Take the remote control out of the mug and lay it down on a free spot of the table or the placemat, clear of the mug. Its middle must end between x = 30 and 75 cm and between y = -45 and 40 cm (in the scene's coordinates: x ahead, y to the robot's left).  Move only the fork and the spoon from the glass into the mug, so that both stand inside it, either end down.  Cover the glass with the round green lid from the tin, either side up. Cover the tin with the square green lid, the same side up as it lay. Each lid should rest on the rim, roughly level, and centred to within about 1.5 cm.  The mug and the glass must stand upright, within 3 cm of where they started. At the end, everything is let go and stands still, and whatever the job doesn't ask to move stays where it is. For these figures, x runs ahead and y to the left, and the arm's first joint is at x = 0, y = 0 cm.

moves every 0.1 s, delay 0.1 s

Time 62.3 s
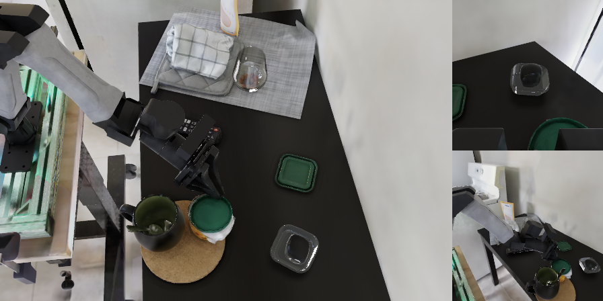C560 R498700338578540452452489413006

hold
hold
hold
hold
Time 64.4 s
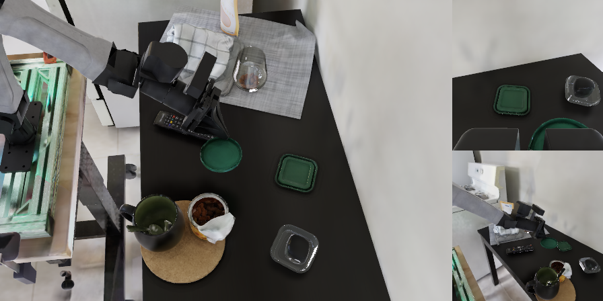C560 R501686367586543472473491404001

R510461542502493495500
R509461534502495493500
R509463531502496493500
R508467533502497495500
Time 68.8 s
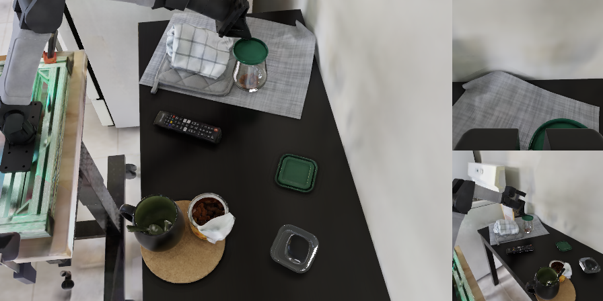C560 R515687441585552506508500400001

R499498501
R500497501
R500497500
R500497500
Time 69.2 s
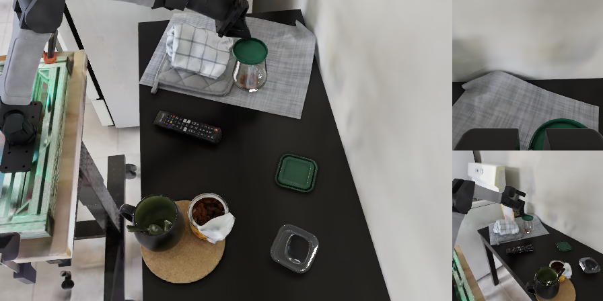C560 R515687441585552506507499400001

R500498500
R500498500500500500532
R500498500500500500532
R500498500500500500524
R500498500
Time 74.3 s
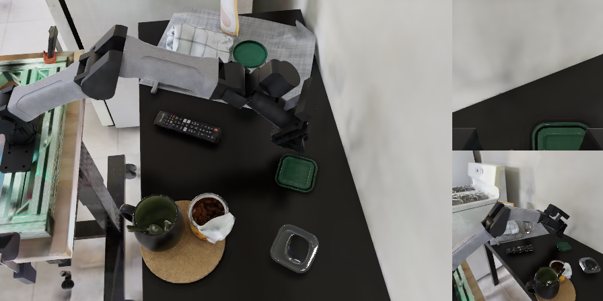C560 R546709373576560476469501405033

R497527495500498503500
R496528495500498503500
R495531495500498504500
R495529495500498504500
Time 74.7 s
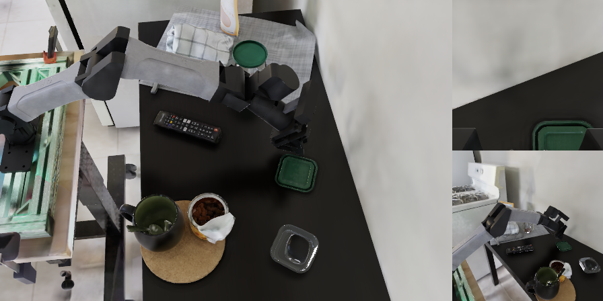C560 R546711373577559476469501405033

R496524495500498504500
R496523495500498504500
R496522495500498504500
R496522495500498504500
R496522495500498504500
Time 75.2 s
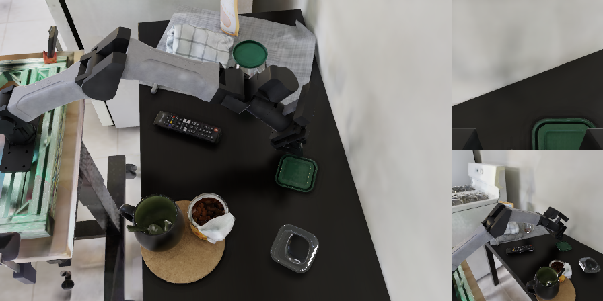C560 R546713373576560476469501405033

R497520496500498503500
R498513497
R499505499
hold
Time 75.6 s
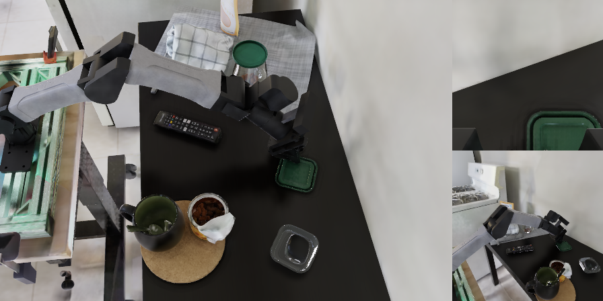C560 R545718372575562476470500405033

hold
hold
R500501501500500500468
R500502501500500500468
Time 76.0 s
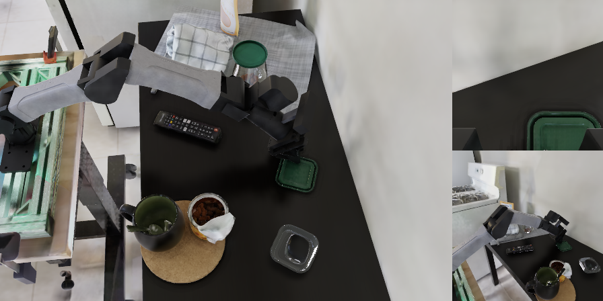C560 R545718372575562477471499404025

R499502501500500500483
R499503502500500501488
R498503502500500501488
R498502502500500501488
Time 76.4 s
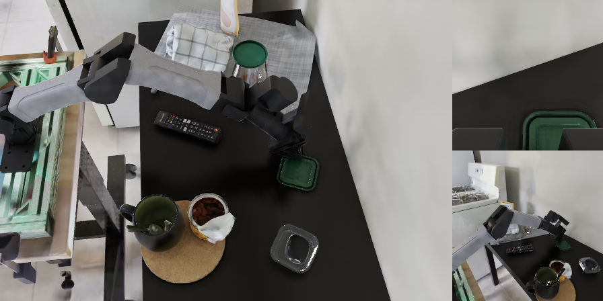C560 R545718372576561477471500404012

R498503502
R498503502
R498502501
R498503501
R500490501500500499490
R502478501500500497490
R502463500500501495490
R502448498500502493490
R492436489500509493490
R486423480501515492490
R492425481501515490490
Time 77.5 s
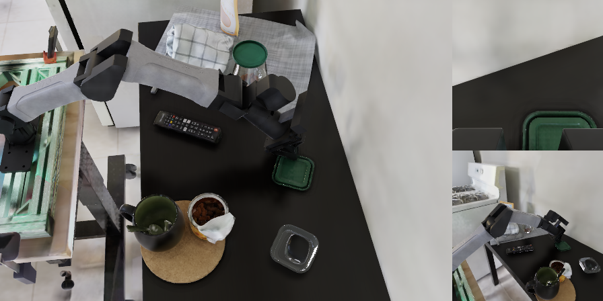C560 R541717372572565476470498405012

R503430484500512487490
R494434477500516489490
R480437470500521493490
R473435463500525494490
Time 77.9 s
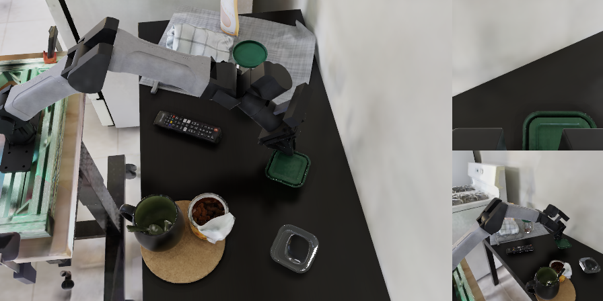C560 R537708368570564469460499408012

R486435469499521490490
R488434469499520488490
R487442474499518490490
R479448471500520492490
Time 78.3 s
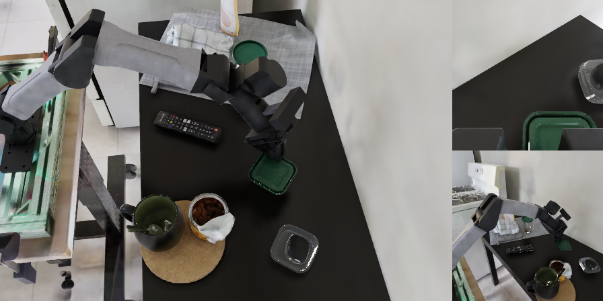C560 R529701361562566457445498417012

R475450466499522491490
R478452468499519491490
R477454467499519490490
R475458466499519491490
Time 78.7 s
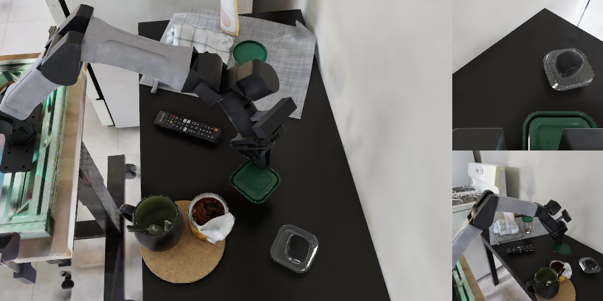C560 R521698353553568448432496426012

R478460471498517491490
R477463469498517491490
R475466469498517491490
R482465475498514491490
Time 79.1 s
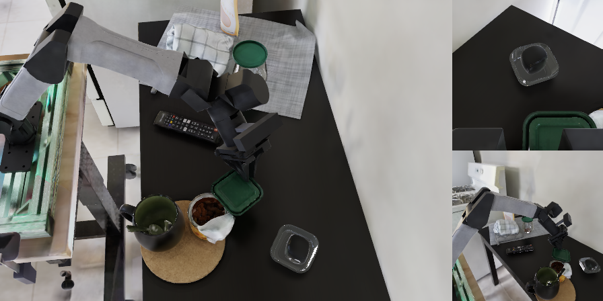C560 R512698346544569442423495436012

R485467477497511490490
R486470481497508490490
R491469485497506490490
R493470485496505490490
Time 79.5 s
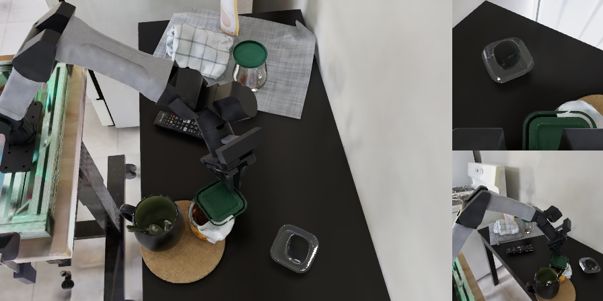C560 R504700341538569439418494443012

R494472486496505490490
R493474487497504491490
R494475487497504493490
R496478488497504493490
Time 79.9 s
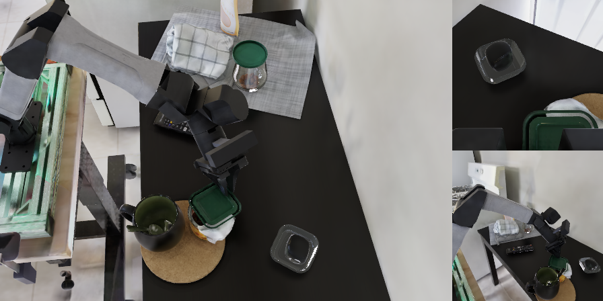C560 R502701339540567438417497444012

R498480489497503494490
R498482489497503494490
R497485489498503495490
R496488489498503496490
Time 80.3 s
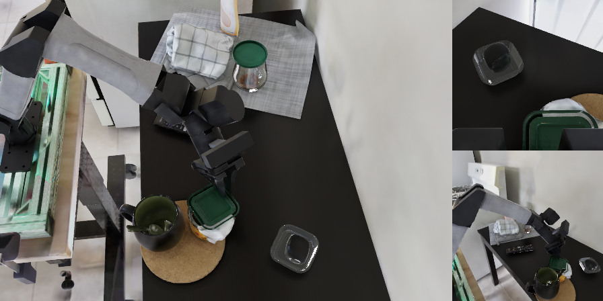C560 R501701339541566437417498444012

R496490489498503496490
R496490489498503497490
R496490489498503498490
R496490489498503498490
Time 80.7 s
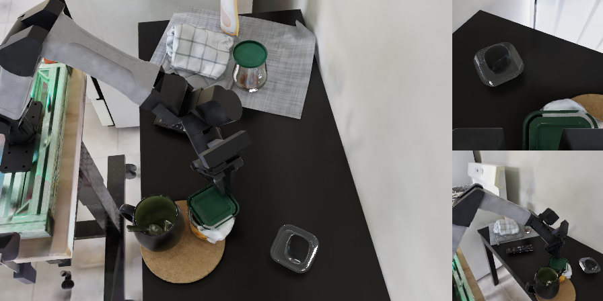C560 R501701339542565437417500444012

R496490489498503498490
R496490489498503498490
R496490489498503498490
R497490490498503498490
R498490493498502498490
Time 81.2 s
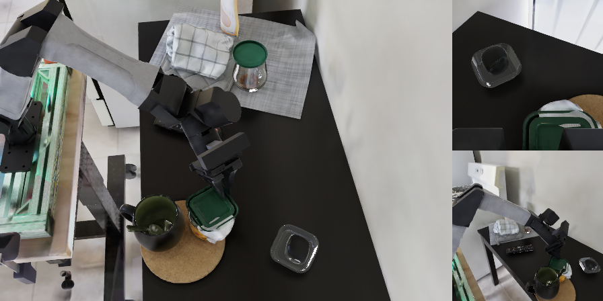C560 R500700337541565436416500445012

R500490497
R502491500
R503491501
R504491501
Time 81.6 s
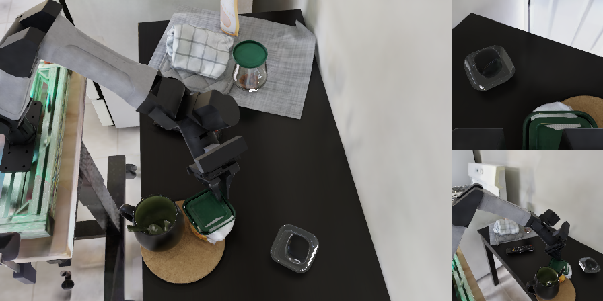C560 R499700335540565435415499447012

R504491502
R504492502
R504493502
R504495502
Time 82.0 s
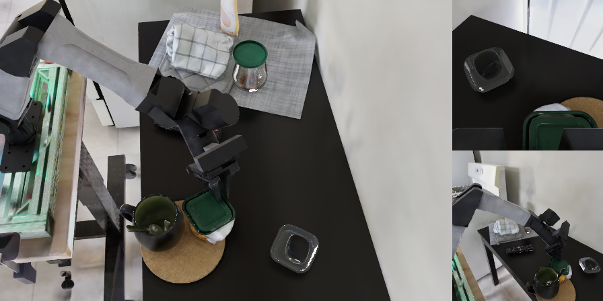C560 R499699335540564434415499447012

R503497502
R503498502
R503499502
R503498501
R502499500
R502499500
R502499500
R502499500
hold
R502499500
R502499500
R502499500
R502499500
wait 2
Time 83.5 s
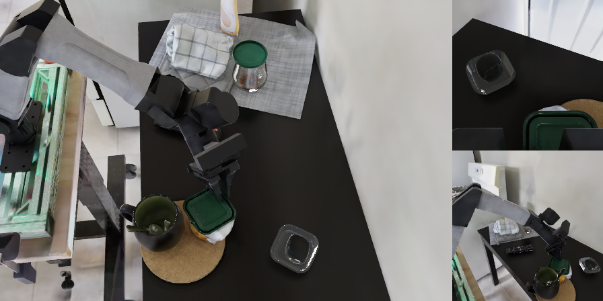C560 R499698335541563434415500447012

hold
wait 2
R500501501501500501516
R500501501501500501516
R499502501501500501515
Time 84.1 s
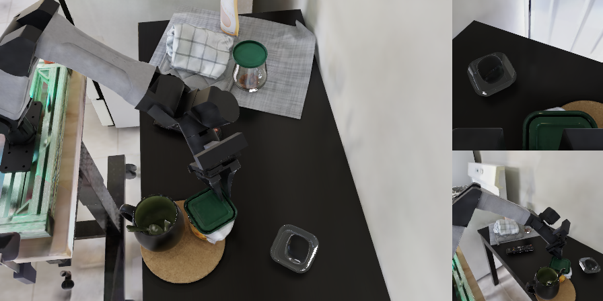C560 R500697335542563434415500447022

R497506501
R497506501
R497506502
R498505501
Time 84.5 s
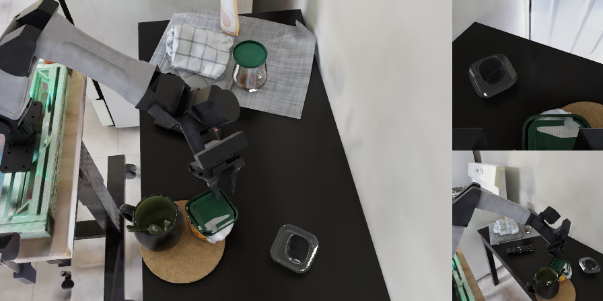C560 R500697335541563434415500447027

R499492501500500498500
R499480501499500495500
R499465501498500492500
R499451501498500489500
R489446511498500490500
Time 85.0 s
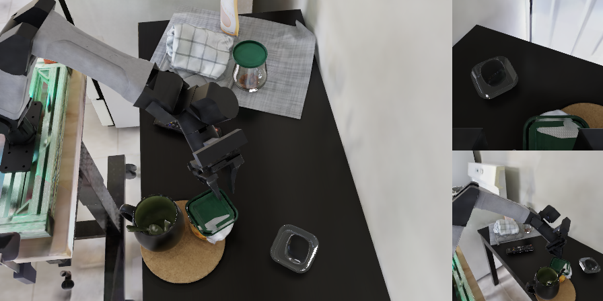C560 R500693335543561434415503447027

R479448522498500492500
R472459531499500496500
R469468533
R473480524
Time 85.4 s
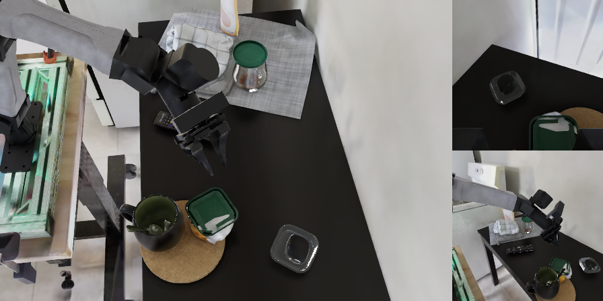C560 R496676342550557435417509444027

R477487515499504499500
R484494506499505500500
R489499501499504500500
R492500499499504500500
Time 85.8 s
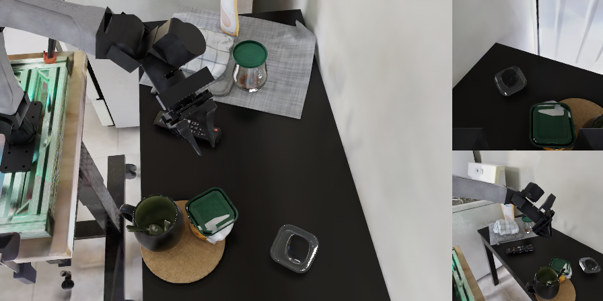C560 R491671348550557435417509445027

R493500498498503500500
R493500499498503500500
R494500499
R495499499
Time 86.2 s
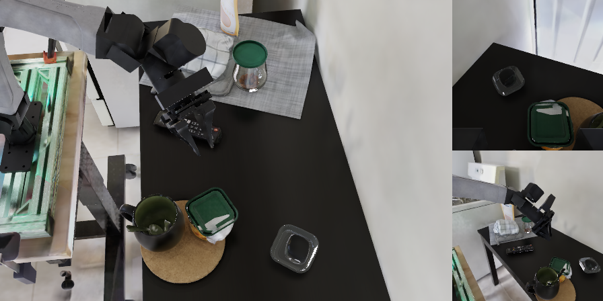C560 R490672348549557434416508446027

R496498499
R498498499
hold
hold
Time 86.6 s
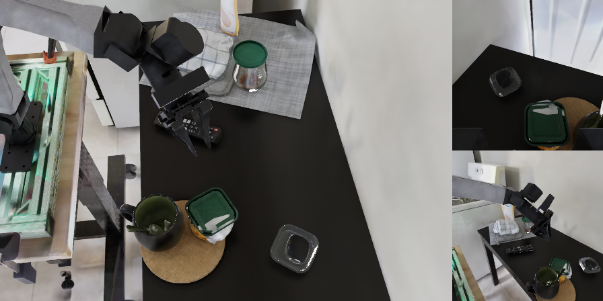C560 R489671348548556433415508447027

hold
hold
hold
hold
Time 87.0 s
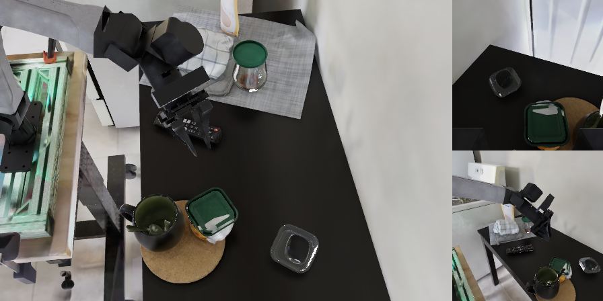C560 R489671348547556432415508447027

hold
hold
hold
hold
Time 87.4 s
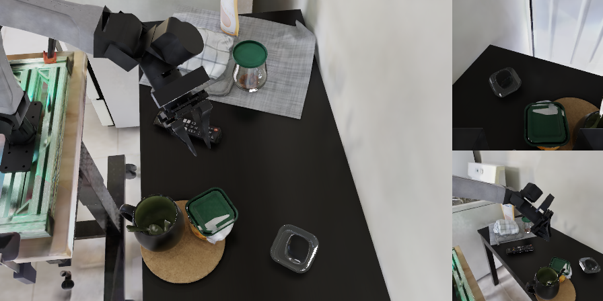C560 R489671348548556432415508447027

hold
hold
hold
hold
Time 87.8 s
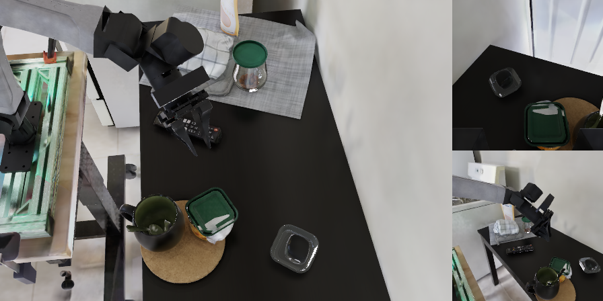C560 R489671348548556432415508447027

done
